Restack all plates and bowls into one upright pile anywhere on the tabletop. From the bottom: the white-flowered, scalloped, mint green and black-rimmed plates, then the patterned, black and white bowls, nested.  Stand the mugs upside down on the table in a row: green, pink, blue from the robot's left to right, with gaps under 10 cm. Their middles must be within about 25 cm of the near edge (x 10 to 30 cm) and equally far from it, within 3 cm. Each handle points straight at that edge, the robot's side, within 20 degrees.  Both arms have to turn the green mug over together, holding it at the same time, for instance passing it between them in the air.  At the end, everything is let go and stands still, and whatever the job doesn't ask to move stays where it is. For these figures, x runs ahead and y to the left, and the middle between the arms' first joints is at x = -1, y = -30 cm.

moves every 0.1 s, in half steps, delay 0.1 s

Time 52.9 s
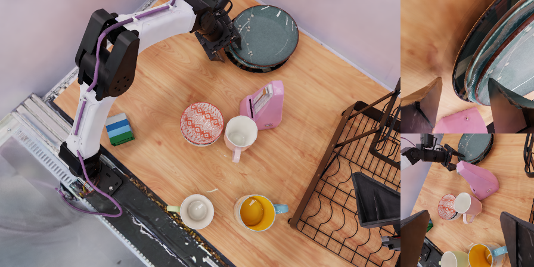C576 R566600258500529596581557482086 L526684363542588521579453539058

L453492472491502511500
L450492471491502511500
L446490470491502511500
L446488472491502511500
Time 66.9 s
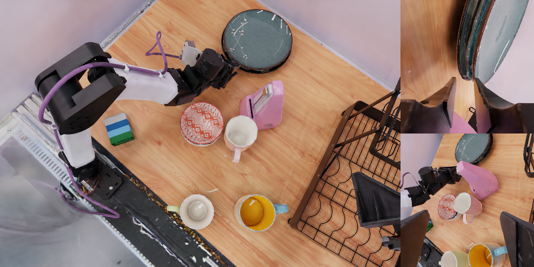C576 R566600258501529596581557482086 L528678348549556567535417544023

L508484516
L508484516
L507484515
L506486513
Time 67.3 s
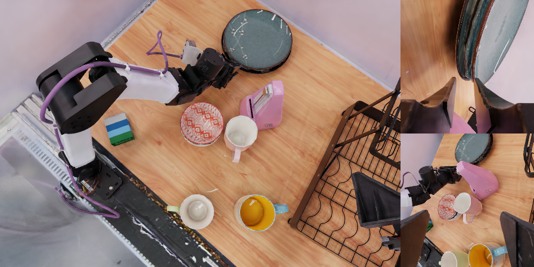C576 R566600258501529596581557482086 L529677349550555567534416543023

L502492509
L501498504
hold
hold
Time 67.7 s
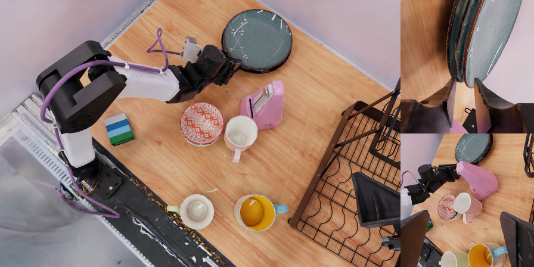C576 R566600258501529596581557482086 L529676350550554568533416543023

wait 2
L505504506
L510506512
L510506512
L504504507
hold
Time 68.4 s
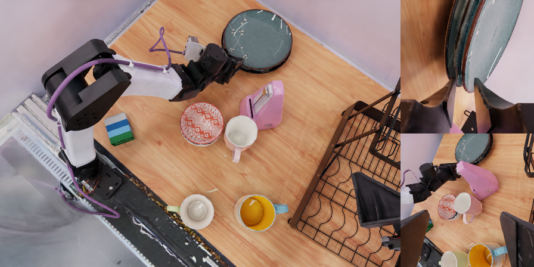C576 R566600258501529596581557482086 L530677352549554568533416543023

hold
hold
hold
L500498500500500500478
L500498500500500500478
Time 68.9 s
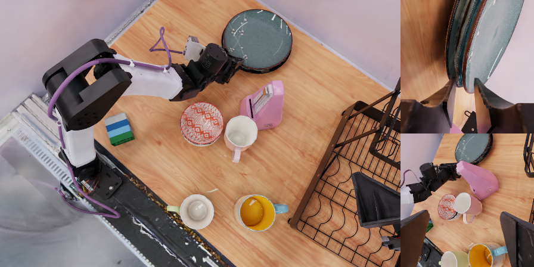C576 R566600258501529596581557482086 L530677352549554568533416543018

L500498500500500500486
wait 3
L492494491
L487492482
L482488476502500499497
L482490476
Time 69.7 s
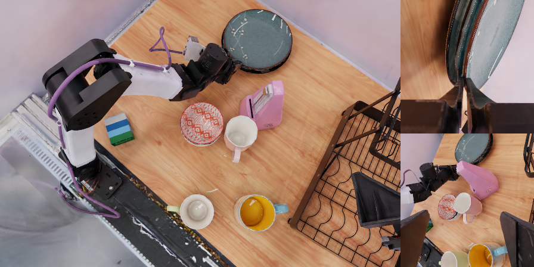C576 R566600258501529596581557482086 L530677352549554568533416544004

L480488473
L483492473
L483492470
L483490467
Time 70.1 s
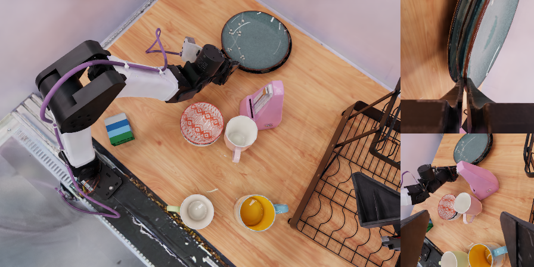C576 R566600258501529596581557482086 L528676351549554568532416544003

L483490467
L486492467
L491494471
L494494474
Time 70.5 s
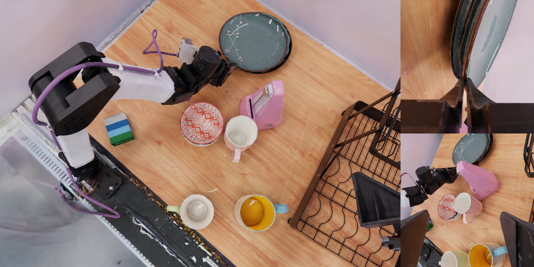C576 R566600258501529596581557482086 L526675349549554568533416543003

L495496475
L494496477
L494496477
L496496477
L496496480500502497518
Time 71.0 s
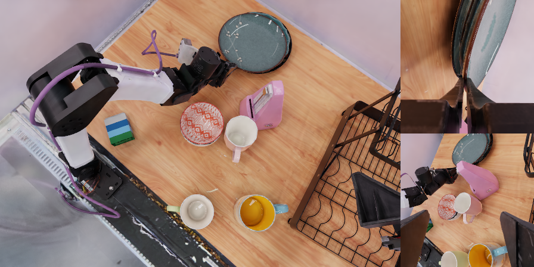C576 R566600258501529596581557482086 L525674348549554568532416543003

L500498487500502497518
L501502492499502498516
hold
L504494507
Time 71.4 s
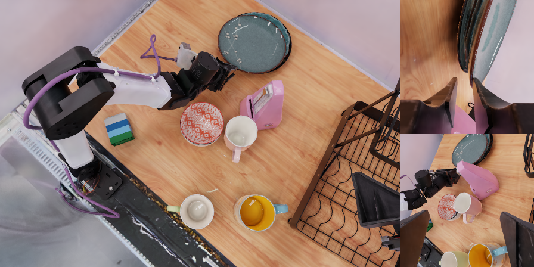C576 R566600258501529596581557482086 L525675345550554568533416543020

L504494507
L504494507
L504494507
L504494507
L505494506
L504496505
L504496505
L504496505
L503498503
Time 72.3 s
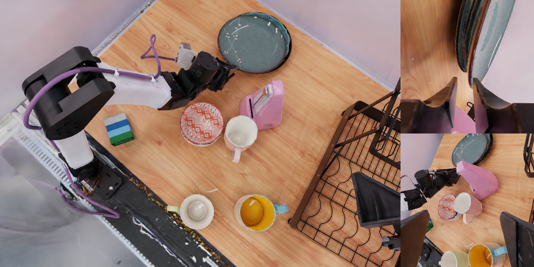C576 R566600258501529596581557482086 L525674345550554568532416543020

L503498503
hold
hold
L498504501
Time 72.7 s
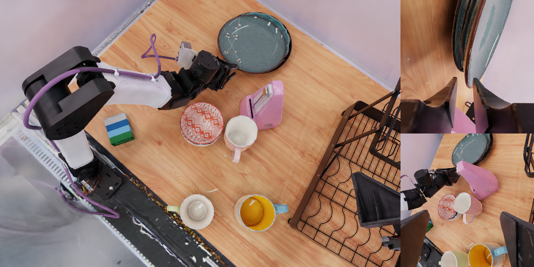C576 R566600258501529596581557482086 L526673345551553568531415542020

L498506501
L497506500
L497506500
L498506501
L498506501
L497506500
L498504501
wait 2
L504504507
L508506516503500500500
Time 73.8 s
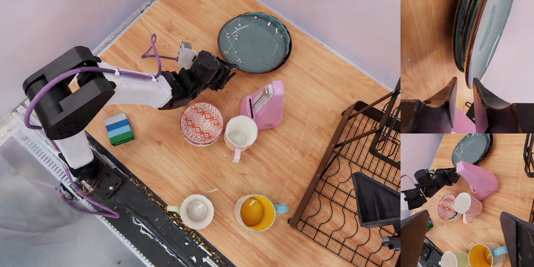C576 R566600258501529596581557482086 L526674345550553568532415543020

L513508525
L516506528
L513500518
L511494509
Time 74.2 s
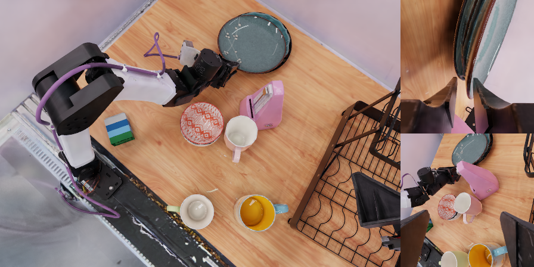C576 R566600258501529596581557482086 L528676349549554569531416543020

L506492501
L504492499
L504494499
L504494499
L504494499504502499480
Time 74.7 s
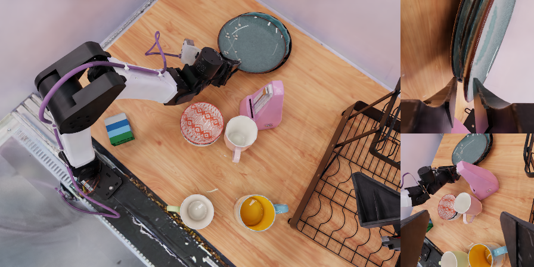C576 R566600258501529596581557482086 L528676350550553569532415543020

L503494500503502497480
L503496500502500499488
L503494500
L503494500
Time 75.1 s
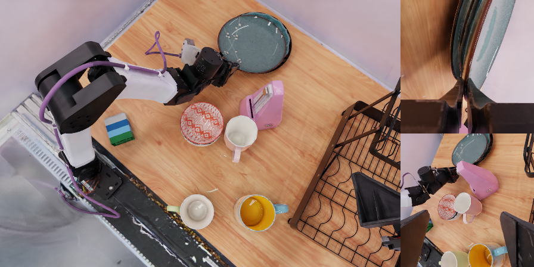C576 R566600258501529596581557482086 L528676350550553569532415542004

L503494500
L503476500506500495497
L503456500509502492497
L503436500514502488497
L501416502518500485497
L503418500517500486497
L501420502516500484497
L504422505514498483497
L505424506516498482497
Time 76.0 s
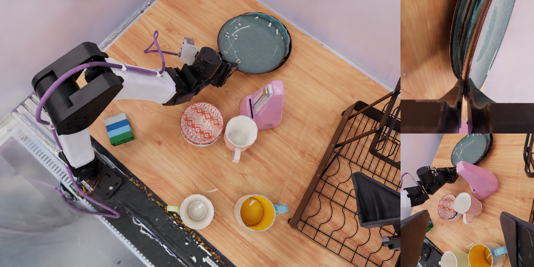C576 R566600258501529596581557482086 L527676349550553569534415541004

L505424506515498480497
L506424508513498481497
L509426508513496481497
L515428511512496480497
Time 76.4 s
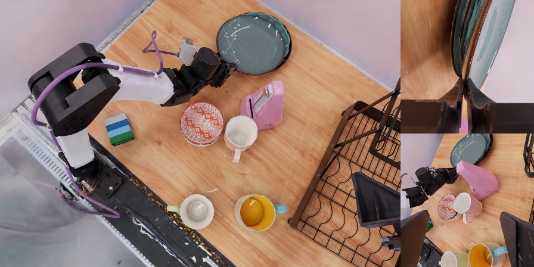C576 R566600258501529596581557482086 L526674348550552569535415539004

L513438513510496481497
L512454511510496484497
L512470508507498489497
L509484505504498492497
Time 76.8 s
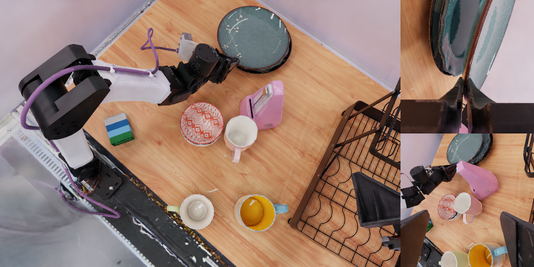C576 R566600258501529596581557482086 L527667350552546572529411536004

L507494502
L504498502
L504500502
hold
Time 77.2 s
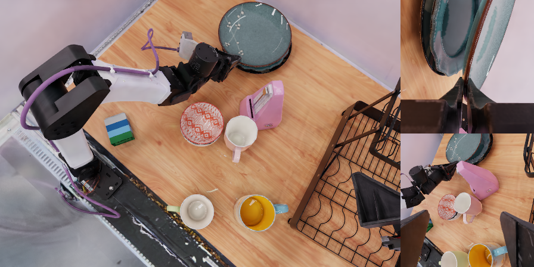C576 R566600258501529596581557482086 L528666350553544572527410535004

hold
L501504502
L501504502
L501504502
hold
L501504502
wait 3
L497478503
L491450505
L462456511498496501497
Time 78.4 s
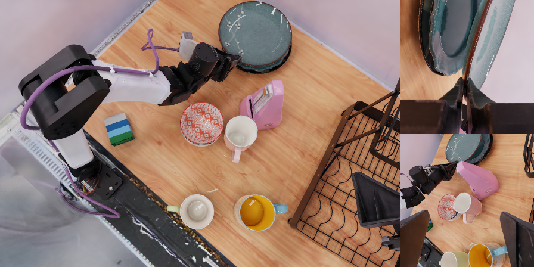C576 R566600258501529596581557482086 L528666350553545572527410535004

L435464515
L416474521500494500497
L396502525498492501497
L389526523497492505497
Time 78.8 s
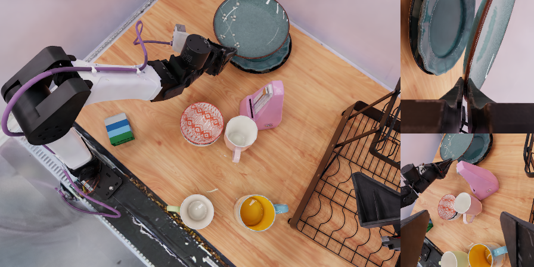C576 R566600258501529596581557482086 L520659354551543574523410536004

L397536513497496505497
L401530510498498504497
L407516510501498502497
L412504511
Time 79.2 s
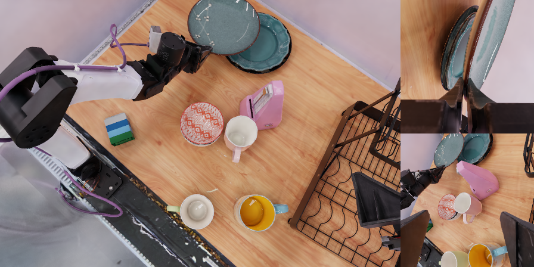C576 R566600258501529596581557482086 L504666357544548576524412541004

L414500512505500496497
L412504513505500496497
L414510509503500497497
L413516508502502499497
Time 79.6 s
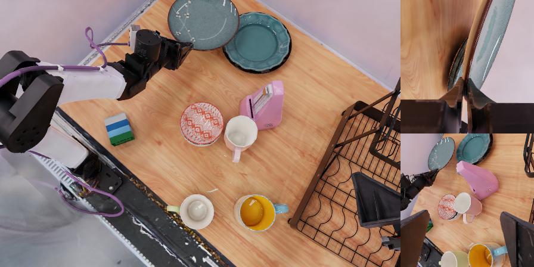C576 R566600258501529596581557482086 L490667362541546579521411542004

L414518504500502500497
L419516503502504499497
L423518502502504499497
L435518497502506499497
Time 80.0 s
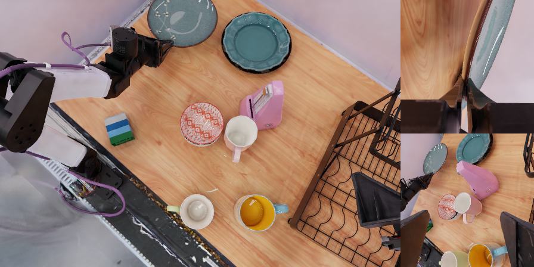C576 R566600258501529596581557482086 L475670366536548580518412544004

L447518492502508499497
L460520489502510499497
L476518484502512499497
L491528479500512500497
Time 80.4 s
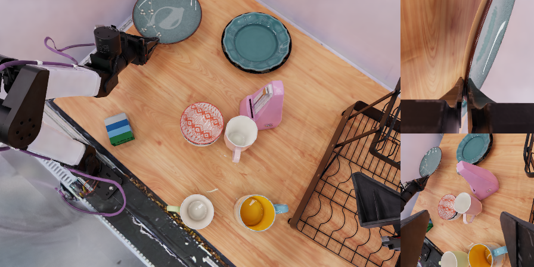C576 R566600258501529596581557482086 L466671369534546582516411543004

L501538476497514500497
L505546475496512501497
L502552475493512501497
L498550473493510501497
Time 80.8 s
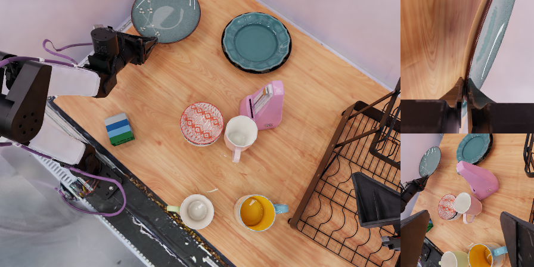C576 R566600258501529596581557482086 L467673369536544582517410541004

L498544476494510499497
L498542476496508501497
L498536478496508501497
L498532476496508501497
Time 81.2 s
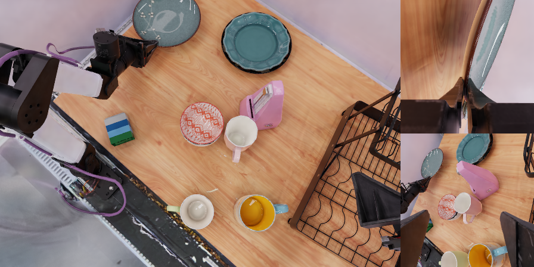C576 R566600258501529596581557482086 L466676369536545582517411541004

L498528476496508501497
L498526476496508501497
L498526476493508501497
L497530474493508501497
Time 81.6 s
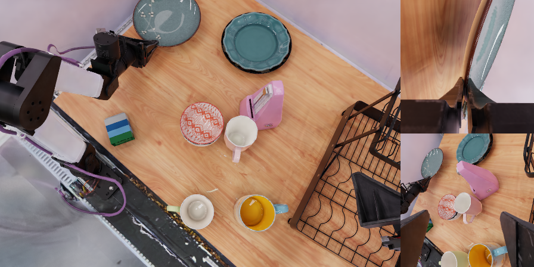C576 R566600258501529596581557482086 L467675369536543582517410540004

L498528476491508502497
L499522480493506501497
L502510490
L503500497
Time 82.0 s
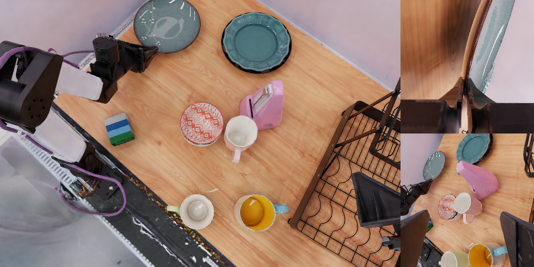C576 R566600258501529596581557482086 L466679366539546580519411543004

hold
hold
hold
L498508501
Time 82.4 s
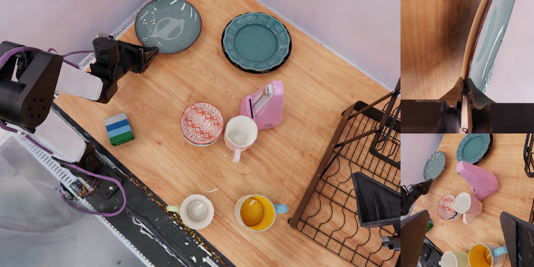C576 R566600258501529596581557482086 L466679366539546579518411543004

L498514501
L498520501
L498520501
L498516501
L500512503
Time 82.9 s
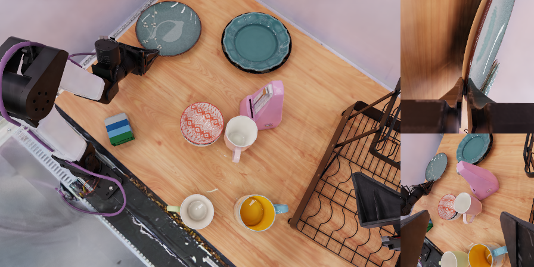C576 R566600258501529596581557482086 L466683366539548578519413545004

L500506503
hold
hold
hold
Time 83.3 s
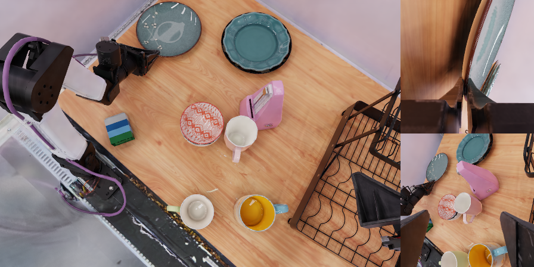C576 R566600258501529596581557482086 L466684366539547579519412543004

hold
hold
hold
L500500500501500502526
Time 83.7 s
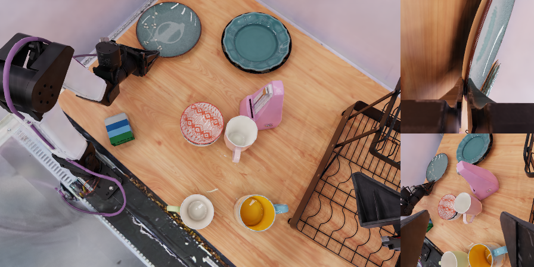C576 R566600258501529596581557482086 L466684366539547579519412543004

L500500500501500502526
L499506498498500501522
L495528488487498506500
L494536484484498506500
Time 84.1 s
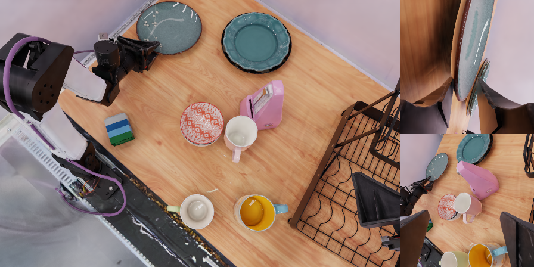C576 R566600258501529596581557482086 L467679368541539583516408535029

L493538485482498507500
L493538485482498507500
L493538485482498507500
L494532487485498504500
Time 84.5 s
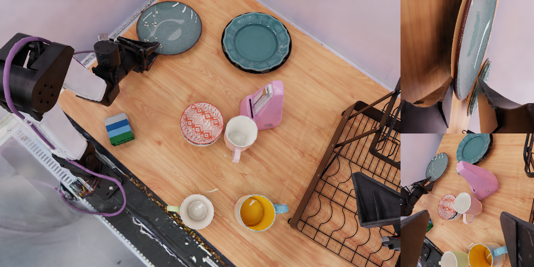C576 R566600258501529596581557482086 L467681367540541582517409538029

L495524491488498505500
L496516493493500504500
L496516493493500504500
L498512494494500502500
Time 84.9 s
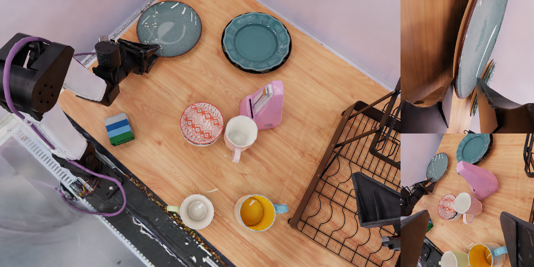C576 R566600258501529596581557482086 L466683367540544580518410541029

L499508496
L500504497
hold
hold
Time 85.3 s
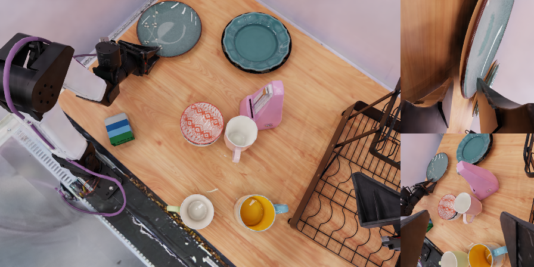C576 R566600258501529596581557482086 L466684366539546580518411543029

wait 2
L495484491
L491472479
L480456457
L472454438
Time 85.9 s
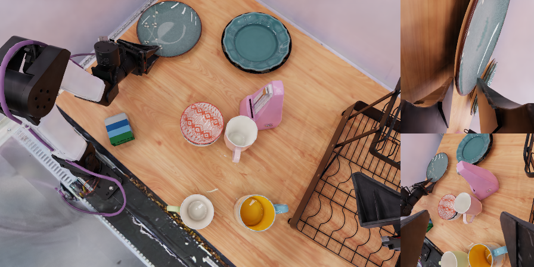C576 R566600258501529596581557482086 L466679364539545580518410541029

L503466438496506501490
L539480450493514504490
L563506457487520506493
L583520462484522508500
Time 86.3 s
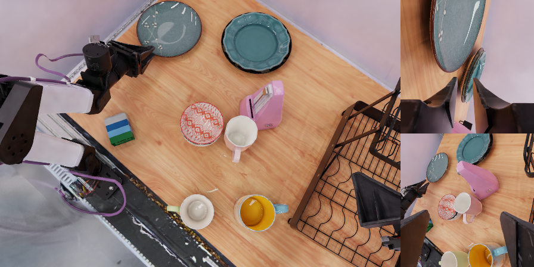C576 R566600258501529596581557482086 L468672357543543579520410539019

L586506478490520506500
L592492488494518505500
L569496495495512504500
L567506493491512505500
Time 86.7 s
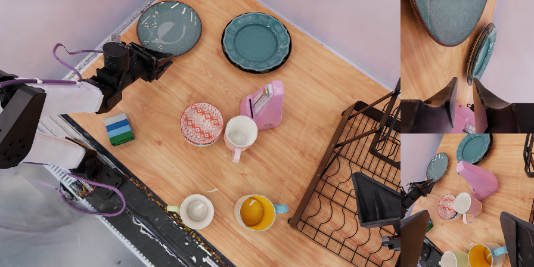C576 R566600258501529596581557482086 L481670353551545573526411537019

L569510492491512505500
L585506489491516505500
L570504491493514504500
L570504491493514504500
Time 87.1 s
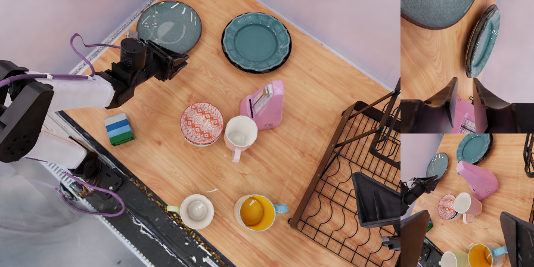C576 R566600258501529596581557482086 L494669351557548567531412536019

L573506491492514506500
L589506488492518506500
L573506488494514505500
L570514494494512505500
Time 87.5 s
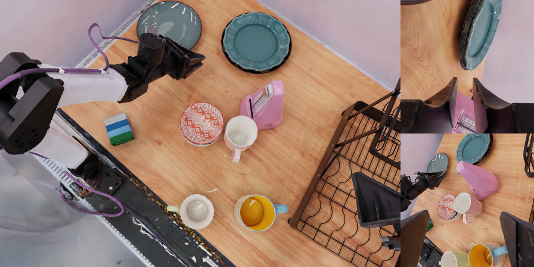C576 R566600258501529596581557482086 L506667350562549561535413534019

L565524500492510506500
L572526505492512506500
L569522502494512505500
L546518498495508504500
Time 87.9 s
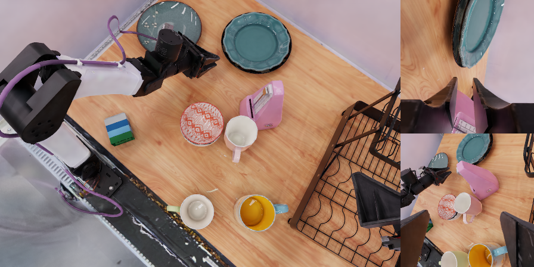C576 R566600258501529596581557482086 L515669350564552557539414534019

L534522503497504503500
L526528507
L526530512
L526526512
